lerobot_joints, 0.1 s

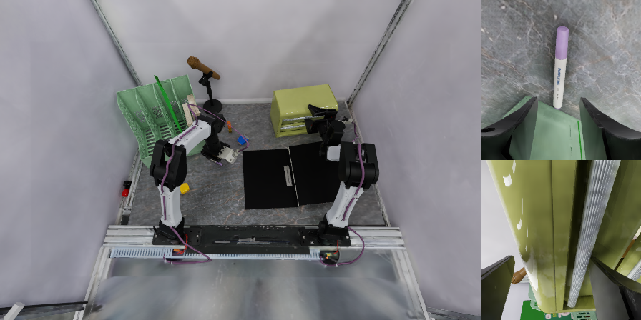R joints -6 114 54 56 -15 89, 534 -283 158, 99 15 -6, -6 1 -100, 77. L joints -22 117 92 -66 4 99, 369 178 54, -5 -7 -100, -86 51 0, 41. Camera -165 7 948, 49 3 -87, 1 -100 -3
{"right_j1.pos": -6.3, "right_j2.pos": 113.7, "right_j3.pos": 53.6, "right_j4.pos": 56.3, "right_j5.pos": -14.5, "right_j6.pos": 89.4, "right_grip.pos": 91, "left_j1.pos": -22.0, "left_j2.pos": 116.8, "left_j3.pos": 92.2, "left_j4.pos": -66.2, "left_j5.pos": 4.2, "left_j6.pos": 98.5, "left_grip.pos": 49}

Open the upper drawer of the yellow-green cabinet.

{"right_j1.pos": -6.2, "right_j2.pos": 111.9, "right_j3.pos": 52.7, "right_j4.pos": 49.8, "right_j5.pos": -14.7, "right_j6.pos": 88.9, "right_grip.pos": 76, "left_j1.pos": -22.0, "left_j2.pos": 116.8, "left_j3.pos": 92.2, "left_j4.pos": -66.2, "left_j5.pos": 4.2, "left_j6.pos": 98.5, "left_grip.pos": 50}
